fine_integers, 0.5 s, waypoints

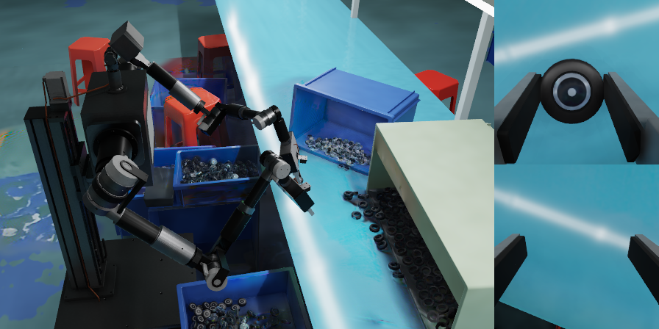R 588 -213 96, 50 19 -85, 36 -93 0, 57. L 615 5 59, 33 -8 -94, -25 -97 -1, 33. Camera 212 -1491 1172, 11 82 -56, 99 -14 0
58796,-21254,9644,-28731,-5300,-8291,5659,61498,486,5935,30385,-3855,5260,3329

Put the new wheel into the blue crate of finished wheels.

58804,-21256,9638,-28733,-5282,-8285,5531,51416,15358,5896,31073,-2972,2368,1608
